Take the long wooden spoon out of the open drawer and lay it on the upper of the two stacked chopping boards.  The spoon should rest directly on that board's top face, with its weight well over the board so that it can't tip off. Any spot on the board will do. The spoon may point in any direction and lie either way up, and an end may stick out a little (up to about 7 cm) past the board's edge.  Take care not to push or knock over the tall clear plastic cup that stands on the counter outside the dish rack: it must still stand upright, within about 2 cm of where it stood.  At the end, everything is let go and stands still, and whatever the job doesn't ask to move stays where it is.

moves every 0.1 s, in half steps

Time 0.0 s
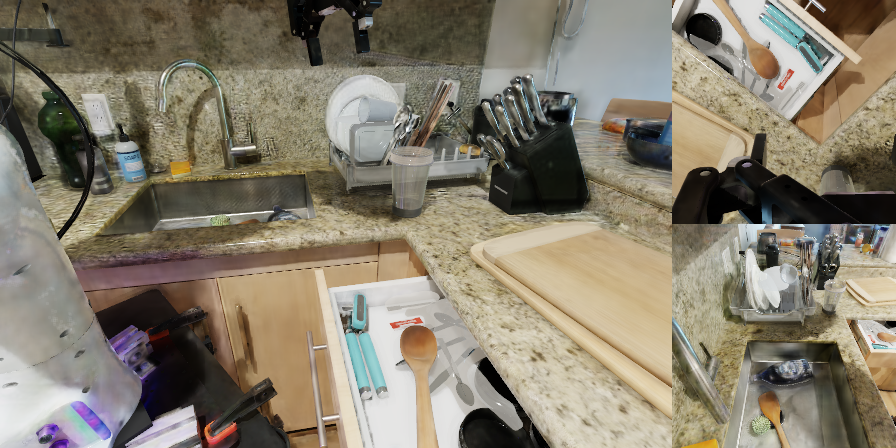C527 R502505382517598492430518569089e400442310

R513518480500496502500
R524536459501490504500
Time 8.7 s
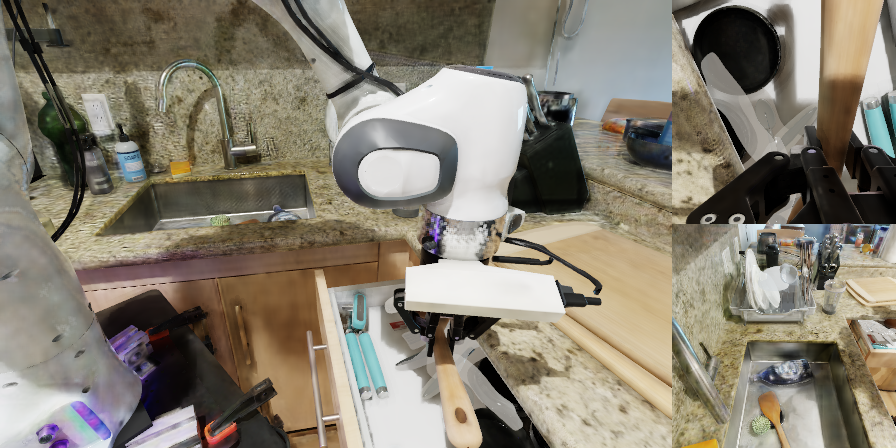C527 R534593331501600501402501518022e447449333

R472494500
R478490501
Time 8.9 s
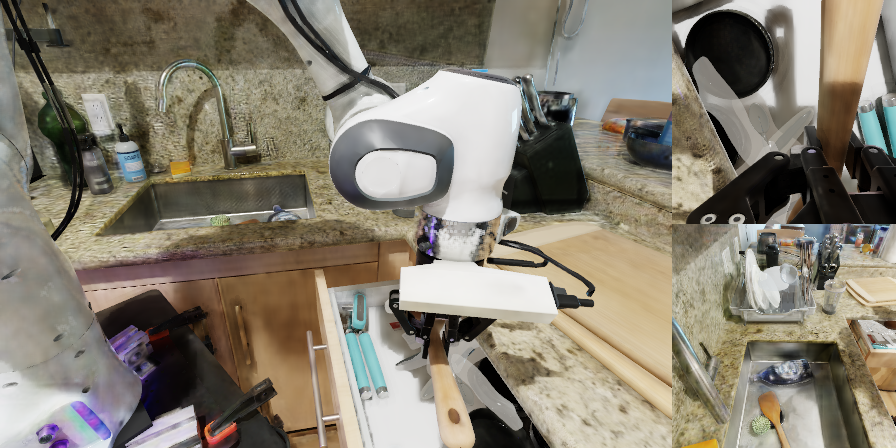C527 R533593331500600500402500519022e446449333

R486488502
R494488501
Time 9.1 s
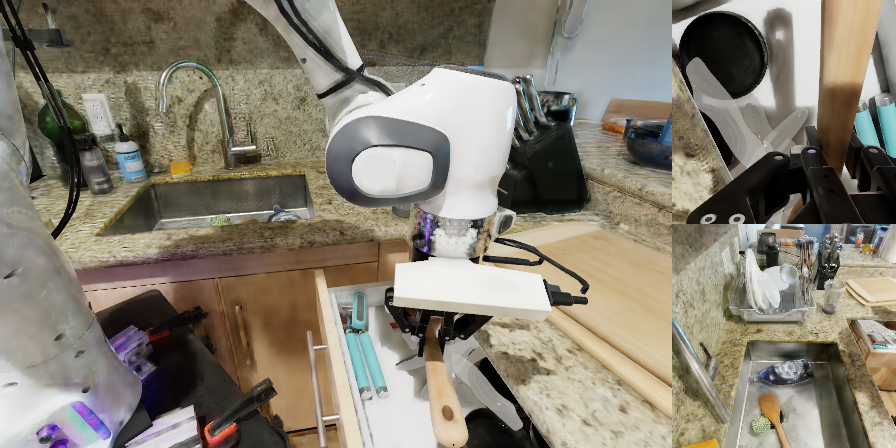C527 R531592331500600500402500519022e445448332

R498492500
hold
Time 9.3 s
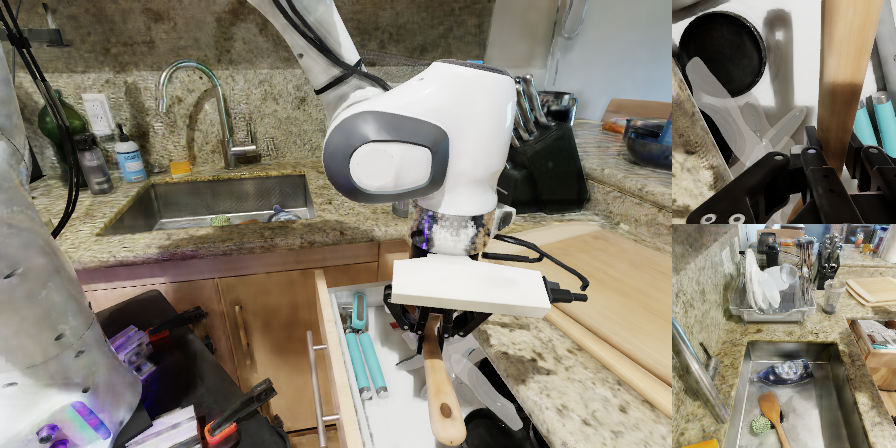C527 R531591331500600501402500519022e444447332

hold
R502504500
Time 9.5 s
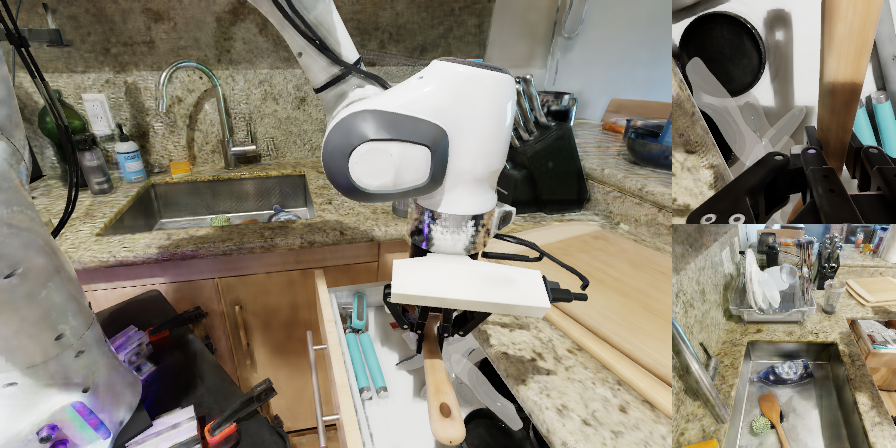C527 R531591331500600501402500519022e444447331

R502504500
R504504501
R504504501
R504504501
R504504501
R504504501
R504504501
R508468501504492501490
R510432503510486501490
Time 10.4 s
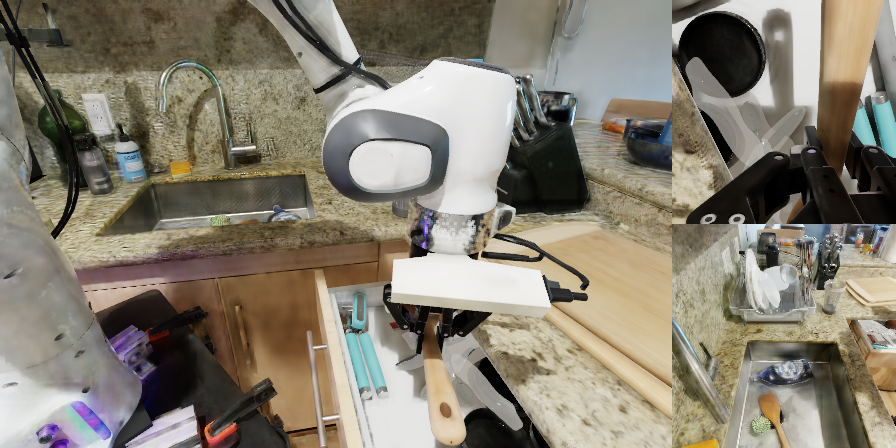C527 R531591331500600501402499519022e444447331

R539398512516476500490
R564370519522472499490
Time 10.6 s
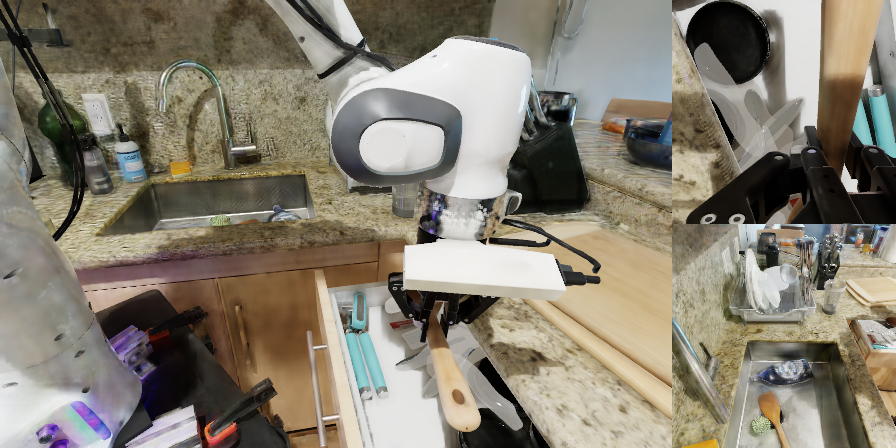C527 R532587332498600502401498515022e442446330

R584388520522472499490
R594418524522474499490
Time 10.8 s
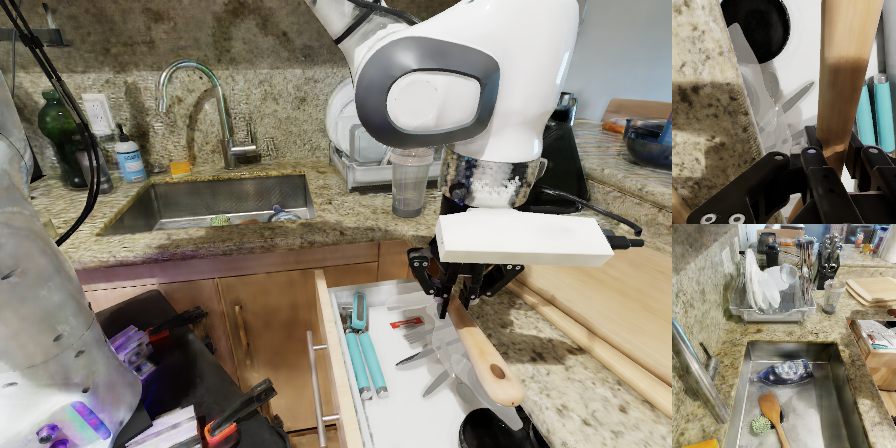C527 R538577334498600507400498508022e440445328

R597452528522476501490
R579482526516482502490
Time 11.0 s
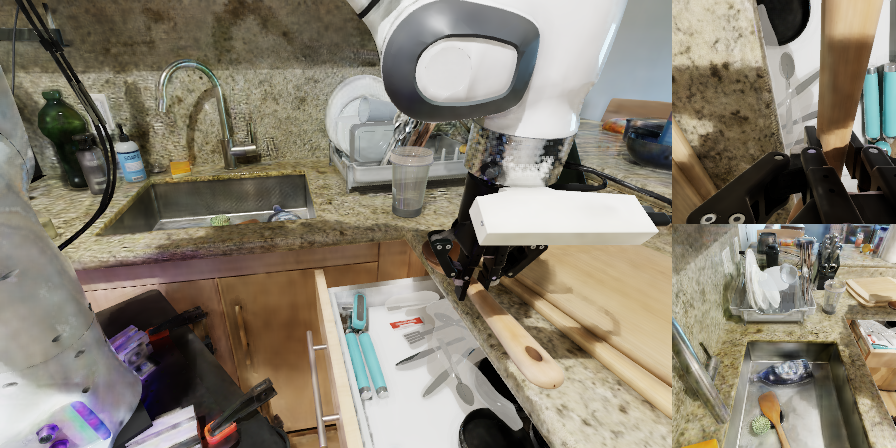C527 R545571336498599513400498501022e442446328

R585500526514482502490
R593510530514482502490
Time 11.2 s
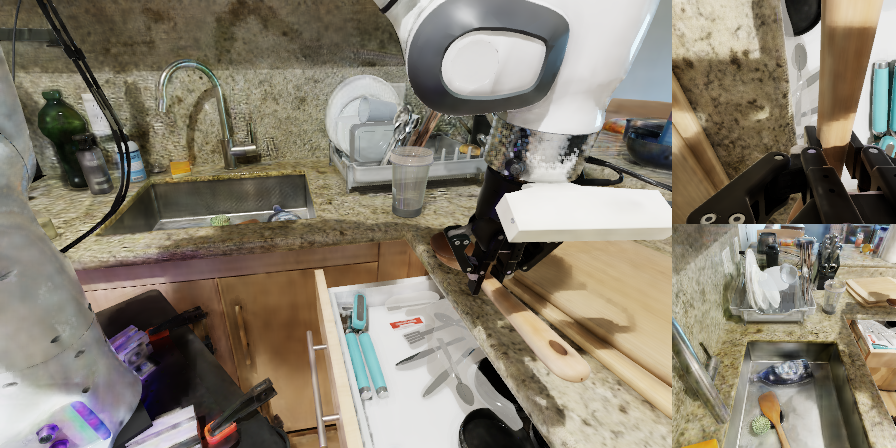C527 R549570337497599515400498497022e445448330

R604508533516480502490
R591508527514482502490
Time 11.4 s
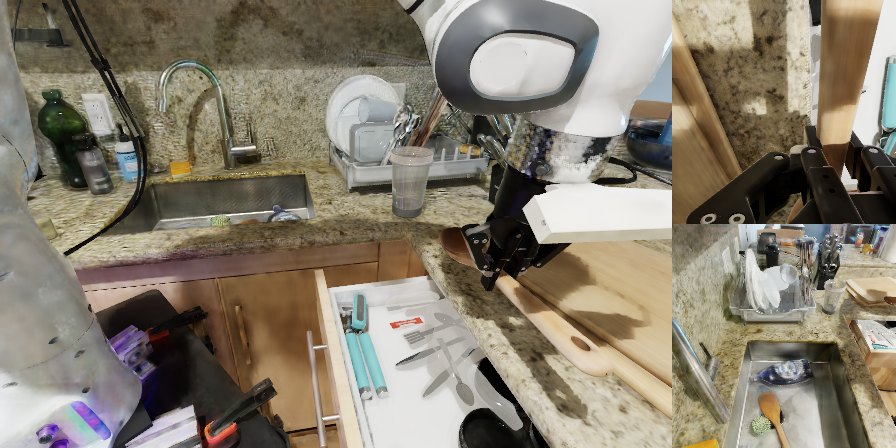C527 R555570340496598517400497493022e450451332

R595506526516482500490
R601506531518482501490
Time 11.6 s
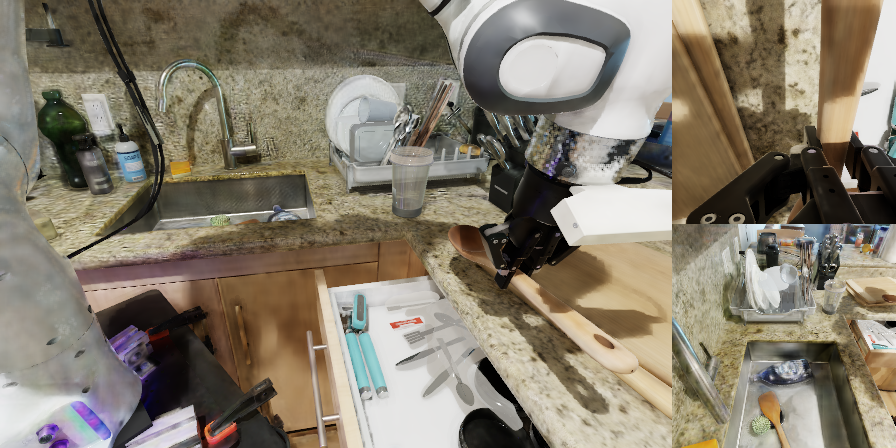C527 R560571341495598519401497489022e455454334

R608504534520480501490
R593504528516482500490
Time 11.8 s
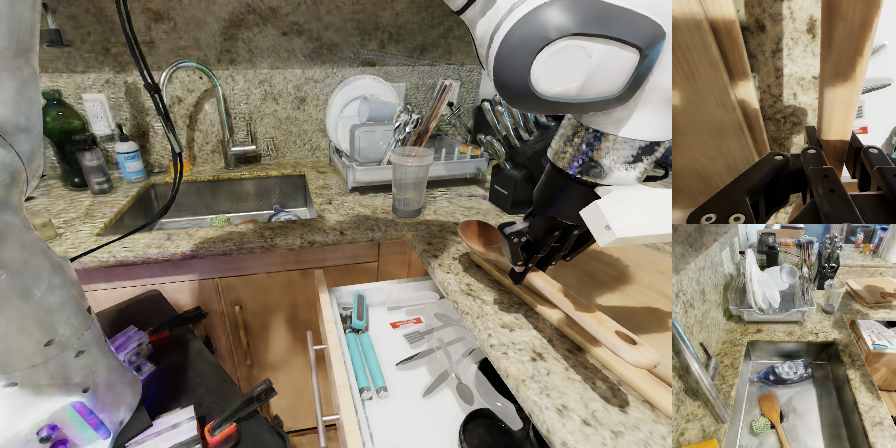C527 R566570343493597522401497485022e460457335

R597506528516482500490
R602508533518480499490
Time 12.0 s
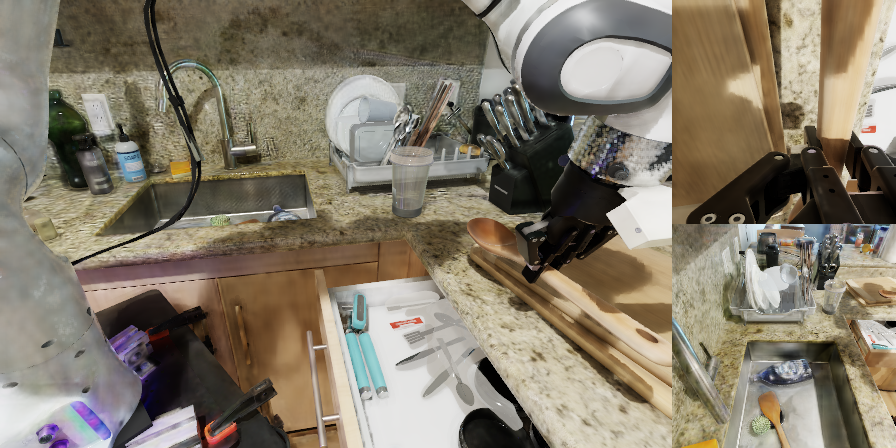C527 R571571345492597524402497481022e465461335

R612506536520480499490
R597506530518482499490
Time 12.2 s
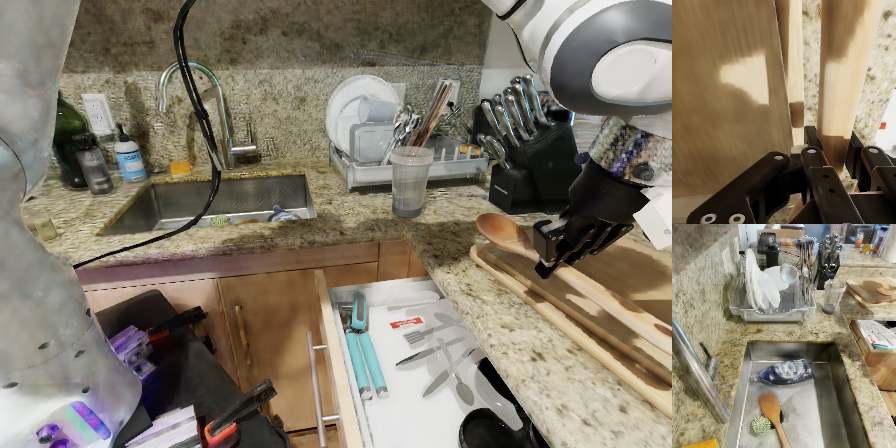C527 R577571347491596527403497477022e470465335

R599514528514488498490
R597518530512490498490
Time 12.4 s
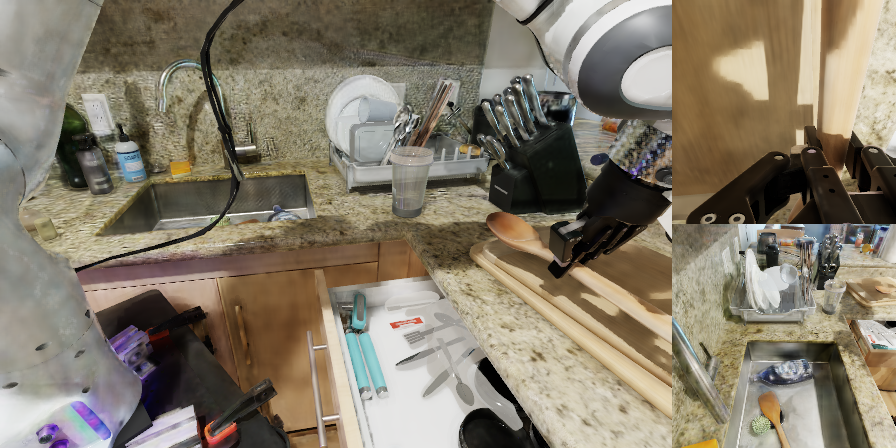C527 R583572348490596528403497474022e474470335

R594520532512492500490
R588520531510494499490
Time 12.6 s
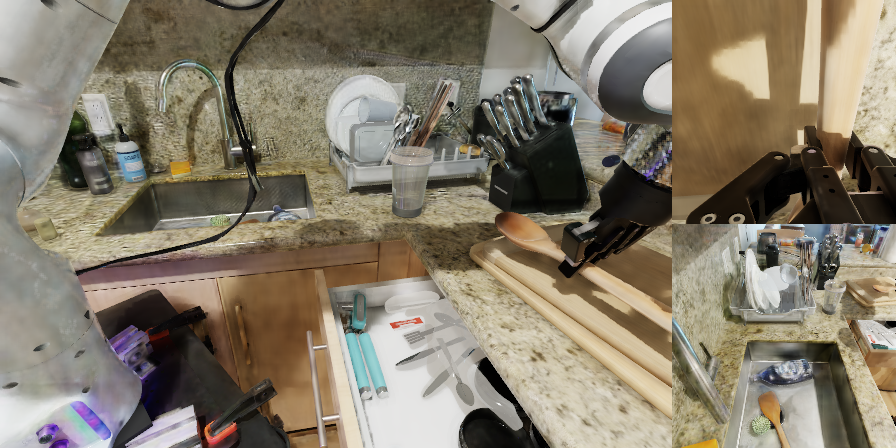C527 R588573350489595528404498472022e478475335

R573516525510496499490
R558520520510500499490
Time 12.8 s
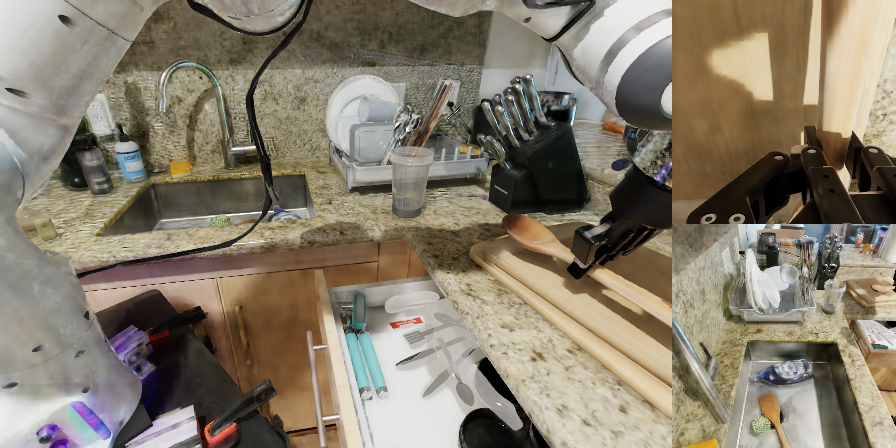C527 R592575351489595528404498471022e482480335

R544522516510500499490
R534522515510502499490
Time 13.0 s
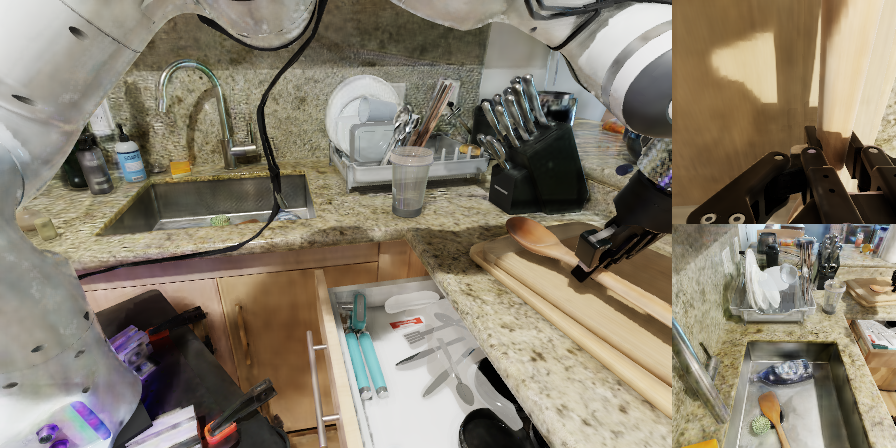C527 R594576351489595528404498471022e483483335

R528520514508502499490
R524518514508502499490
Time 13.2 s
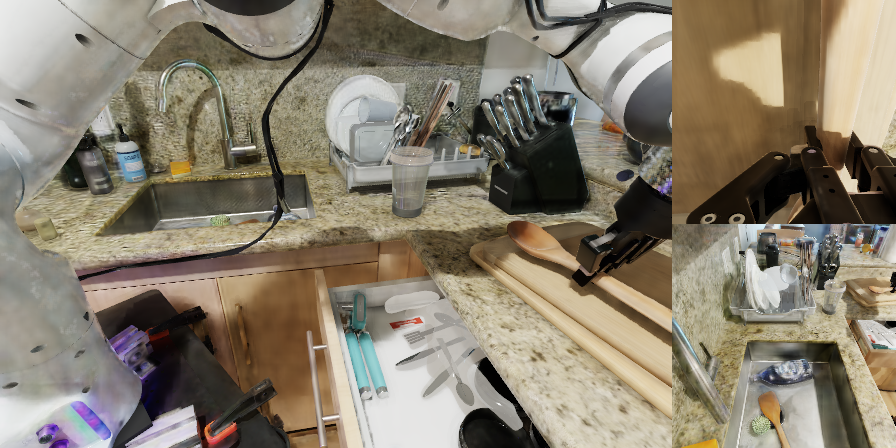C527 R595579351489595528404497471022e485485334

R522514513510502497490
R522514513510502497490
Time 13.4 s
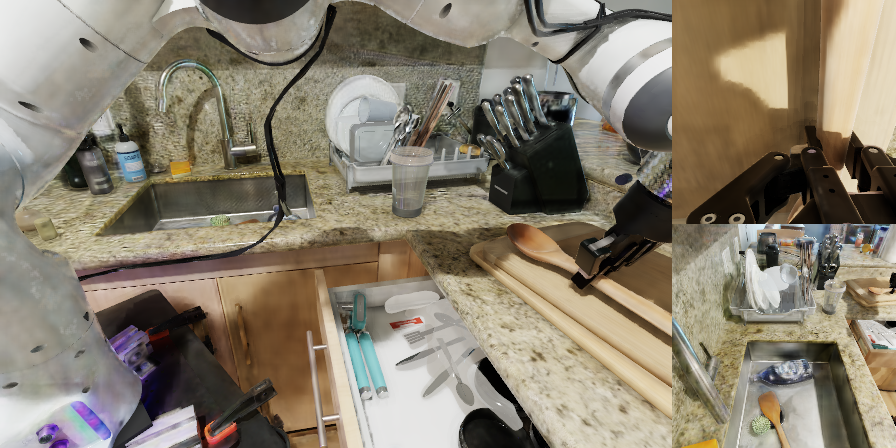C527 R595580352488595528404497471022e485486335

R525514512510502497490
R523510511508502497490
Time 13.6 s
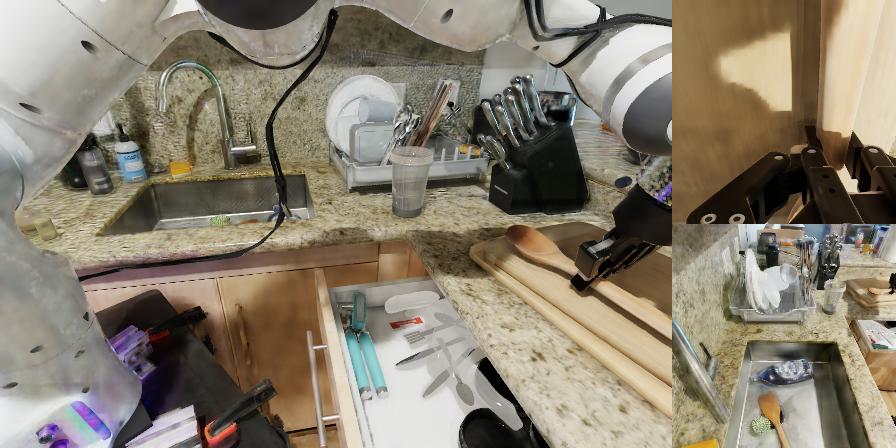C527 R595581352488595528404497471022e486487334

R523506511508502497490
R521500511508502497490
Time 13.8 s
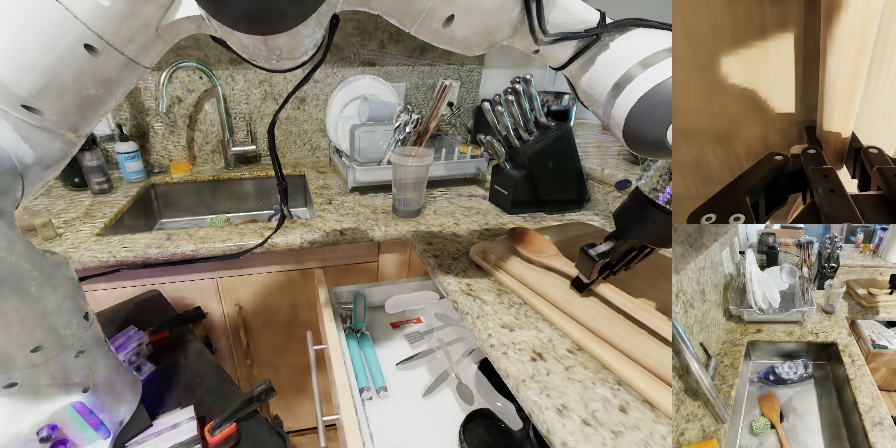C527 R596582352488595528405497470022e486488334

R519498511510502497490
R519496511510502497490
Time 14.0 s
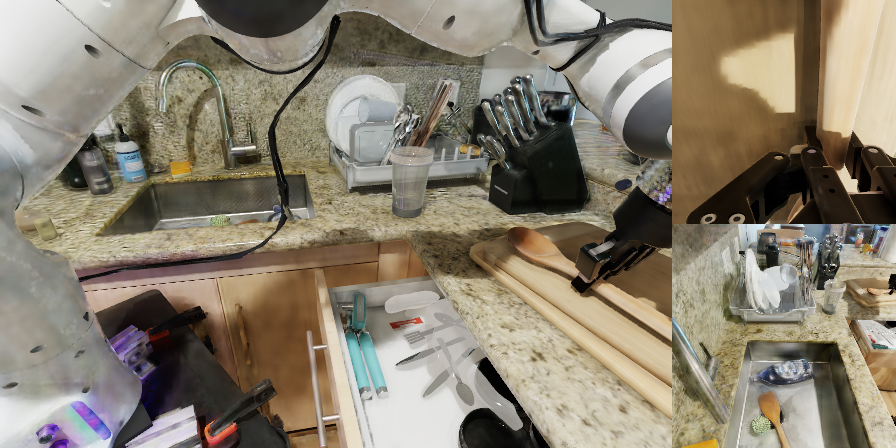C527 R596582352488595529404497471022e486488334

R517498510510502497490
R513498506508502497490
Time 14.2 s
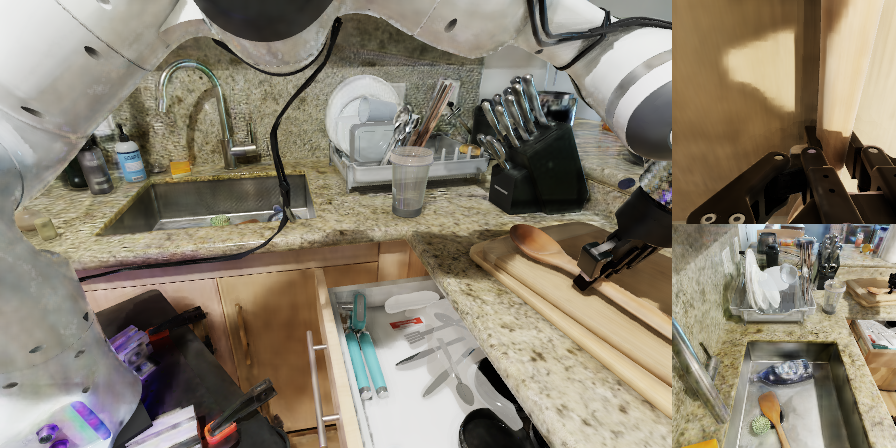C527 R597581353489595531404498471022e487489334

R510500503
R504500503
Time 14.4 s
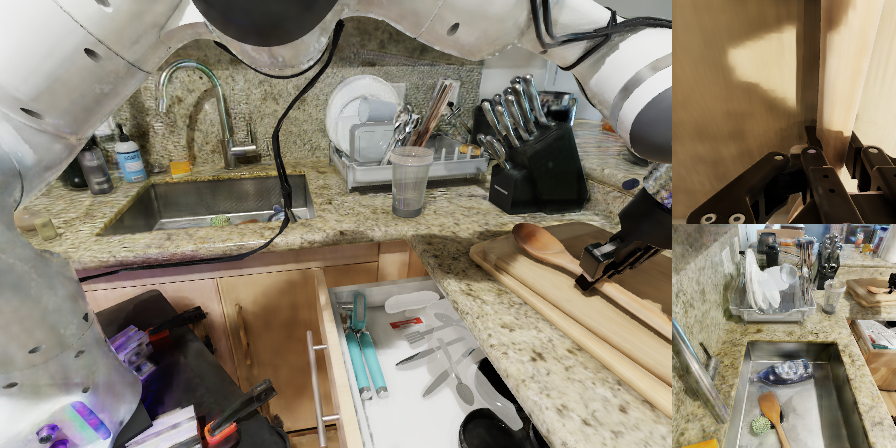C527 R598581353490594532404499472022e487490333

hold
hold
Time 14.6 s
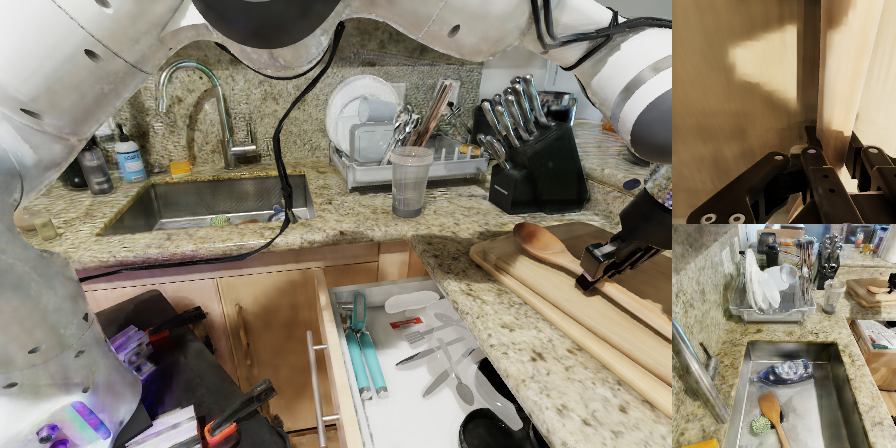C527 R598581353490594533404499472022e487490333

hold
hold
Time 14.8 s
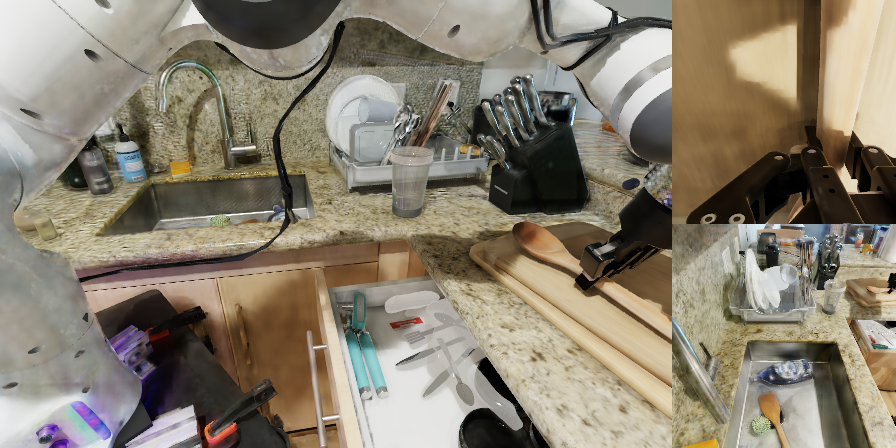C527 R598581353490594533404500472022e487490333

hold
hold
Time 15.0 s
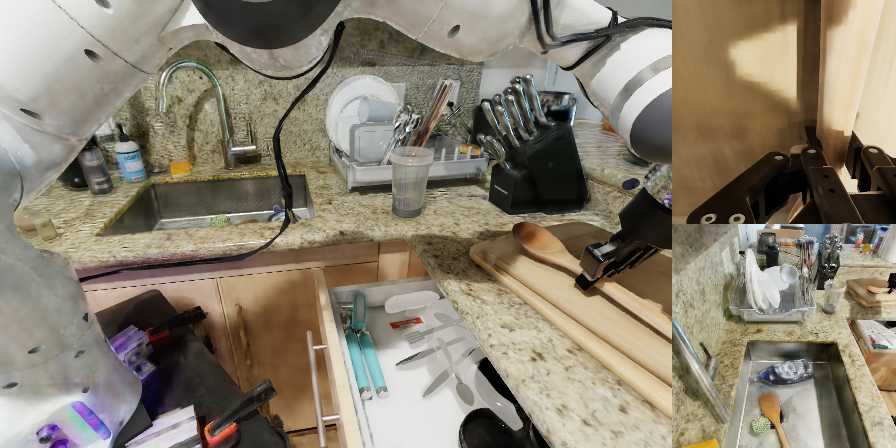C527 R598581353490594533404500471022e487490333

R498500500498500500529
R498498498498500500529
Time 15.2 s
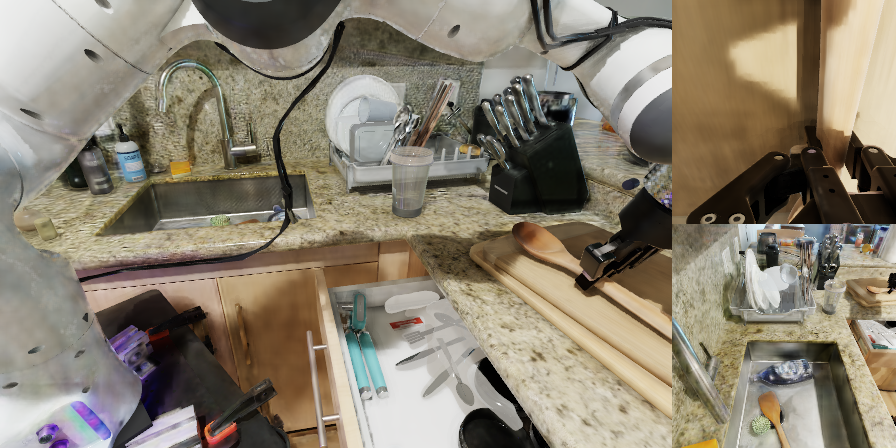C527 R598581353490594533404500471026e487490333

R498496498498500500529
R498494498498500500521
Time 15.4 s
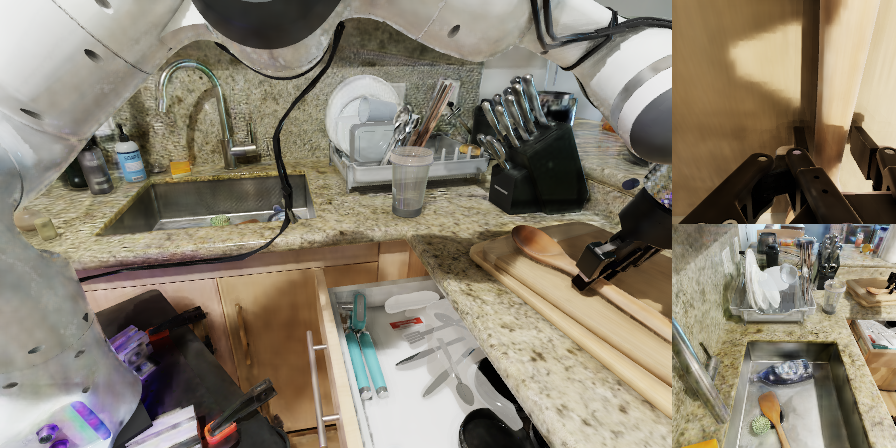C527 R598581353490594533404500471043e487490333

R501470490498500500512
R503446480
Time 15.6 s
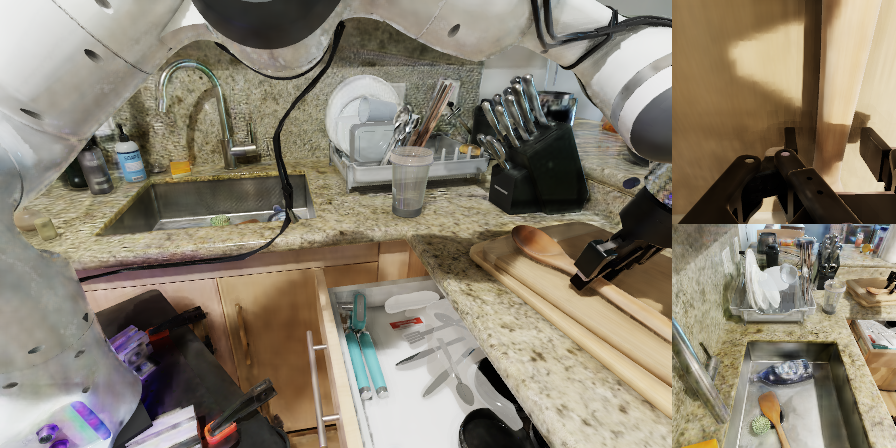C527 R599580353490594533404500471051e487490333

R499410465
R493382452
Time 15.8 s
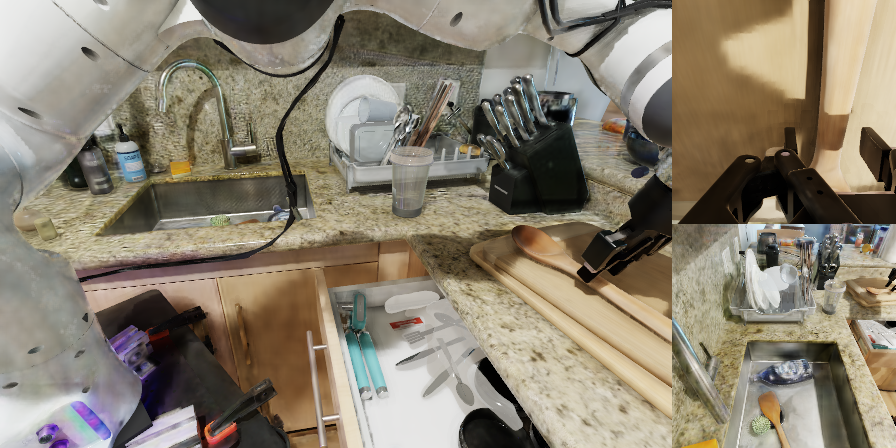C527 R600577353491594533404501471051e487489332

R480366443
R467362437
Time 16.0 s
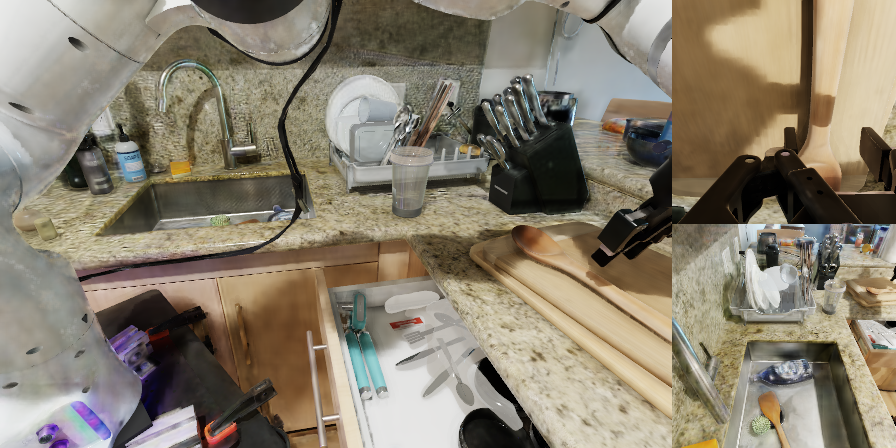C527 R600565349492594534404502471051e485485330

R467404451495502505500
R470446467495502505500
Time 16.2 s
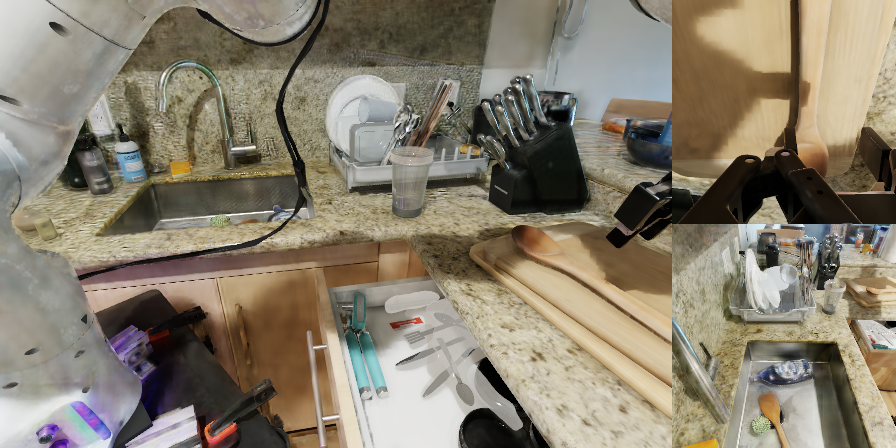C527 R599556346492593535404503471051e483482328

R477484480493502505500
R480506487493500507500
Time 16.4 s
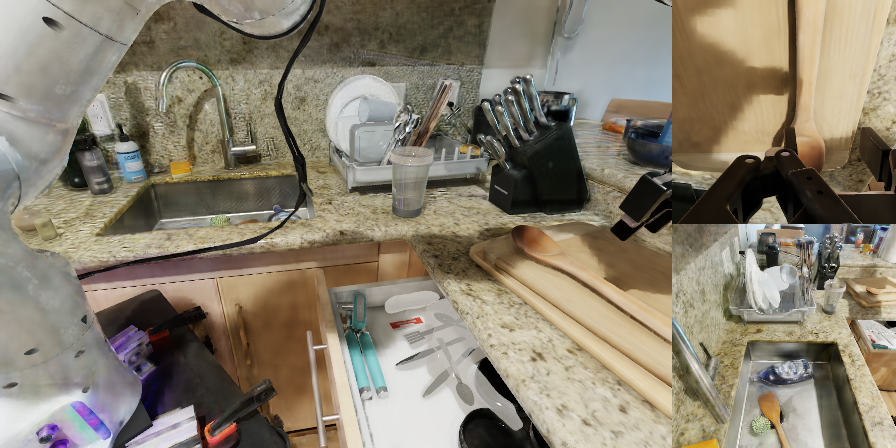C527 R598554345492593535404503471051e483481328

R479512489493500507500
R481510489493502505500
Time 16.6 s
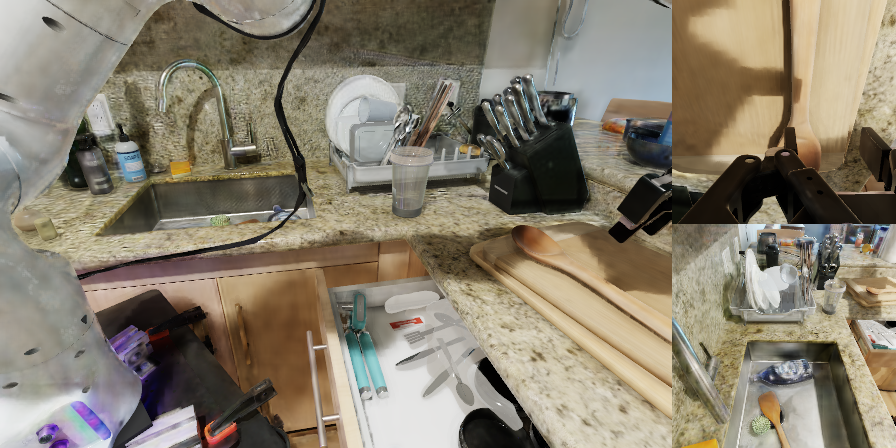C527 R597555344491594534404501470051e483481328

R487508492493502503500
R490502497
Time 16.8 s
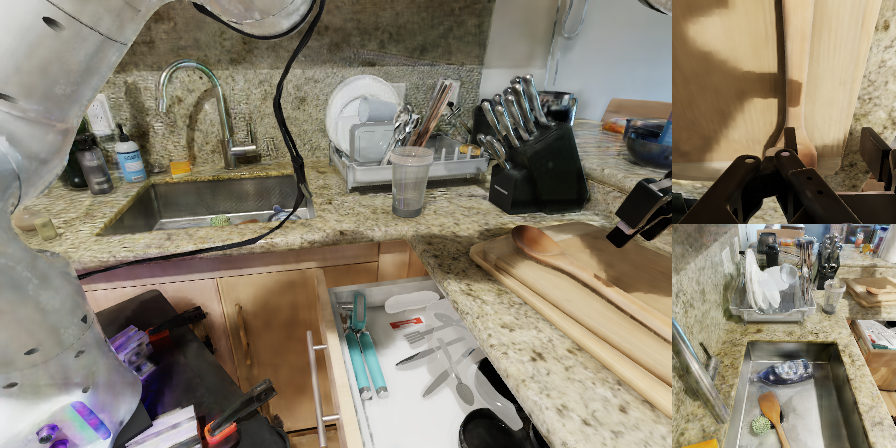C527 R596556344489594533404500470051e483481328

R496496499
R498492502
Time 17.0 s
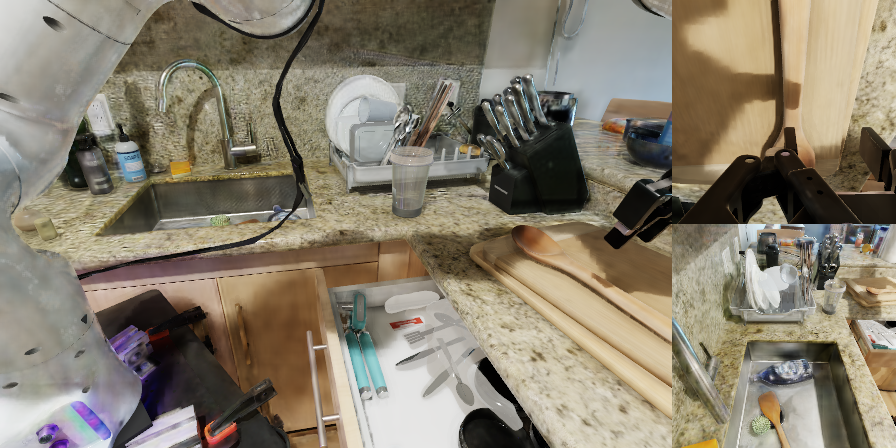C527 R596556344489594532404499471051e483480328

R500492500
R500494498
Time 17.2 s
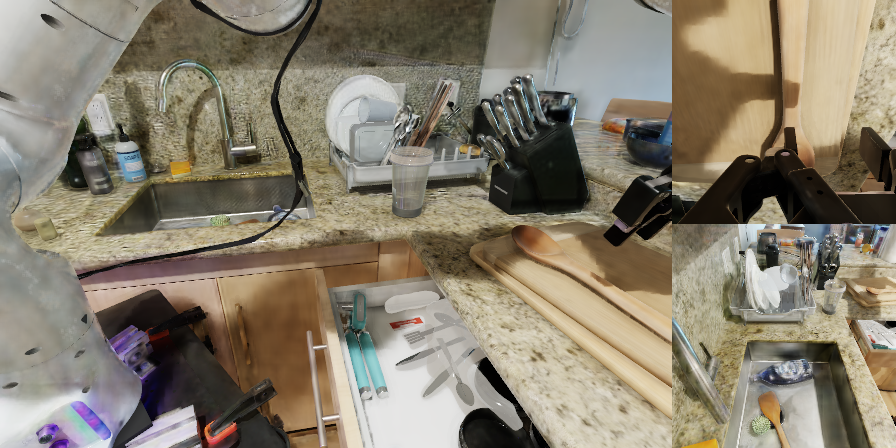C527 R596555344489594532404499471051e482480328

hold
hold
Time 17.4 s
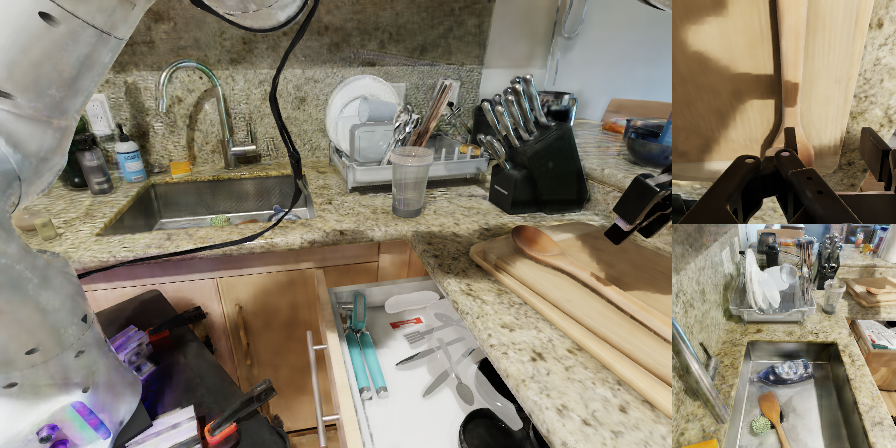C527 R595555344490594532404499471051e482479328

R504504501
R504504501
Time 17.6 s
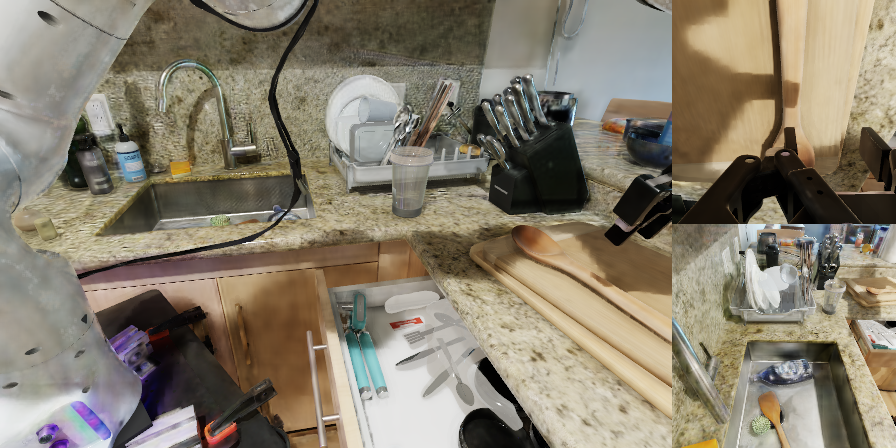C527 R596555343490594532404499472051e482479328

hold
hold
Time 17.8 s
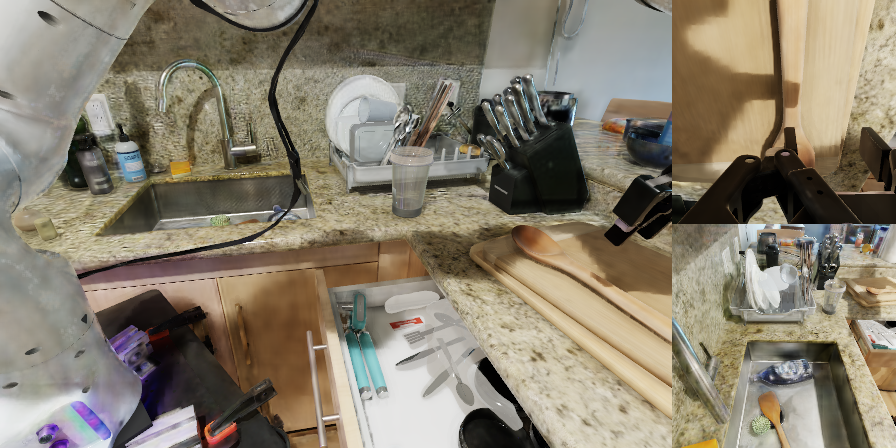C527 R596555344490594532404499472051e482479328

hold
hold
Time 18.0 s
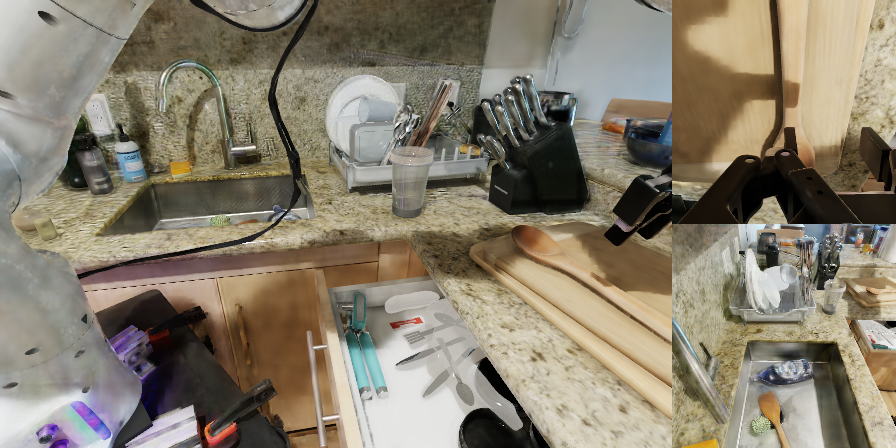C527 R596555344490594532404499472051e482479328

hold
hold
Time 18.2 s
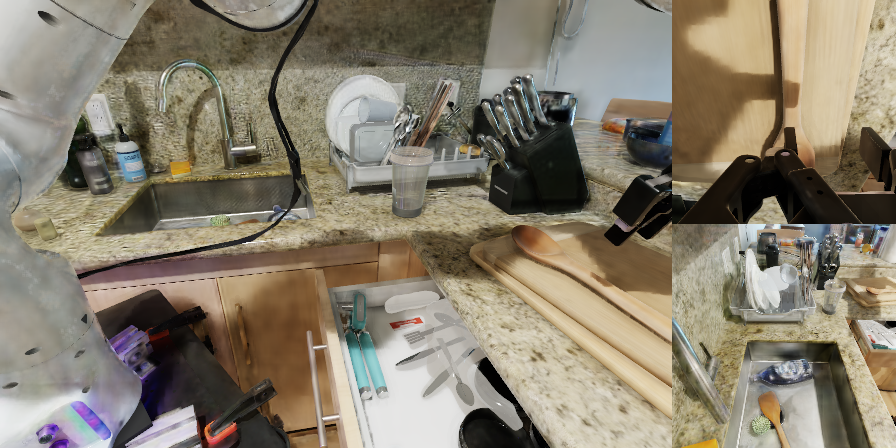C527 R596555344490594532404499472051e482479328

hold
hold
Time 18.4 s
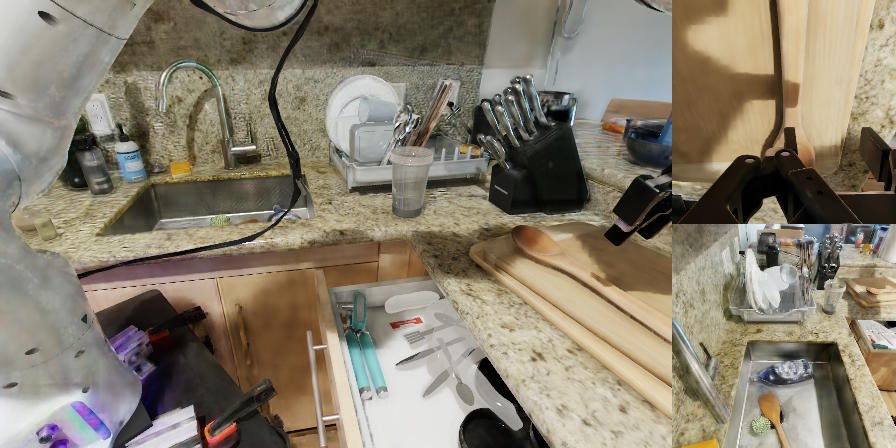C527 R596555344490594532404499472051e482479328

hold
hold
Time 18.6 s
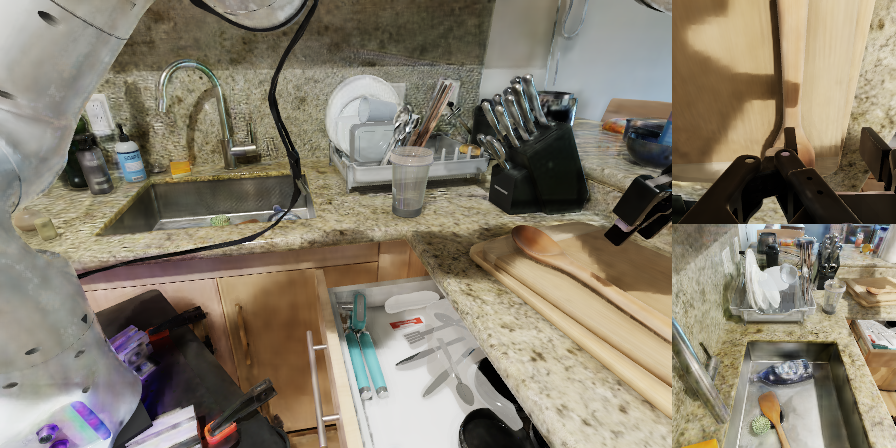C527 R596555344490594532404499472051e482479328

hold
hold
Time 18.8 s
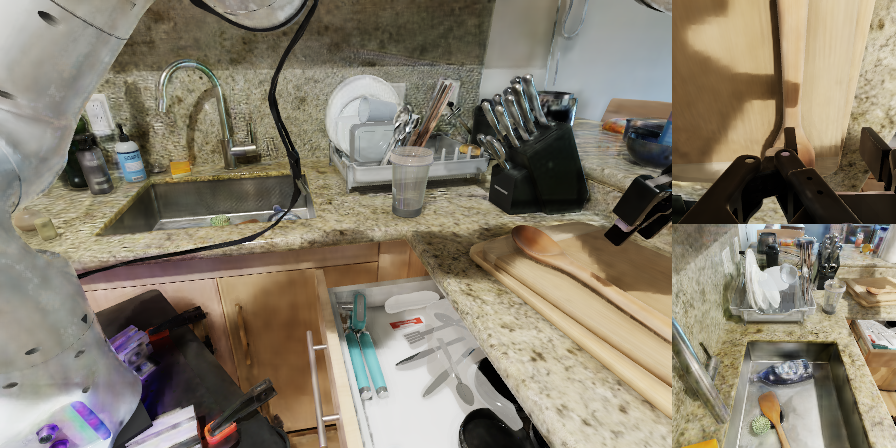C527 R596555344490594532404499472051e482479328

done
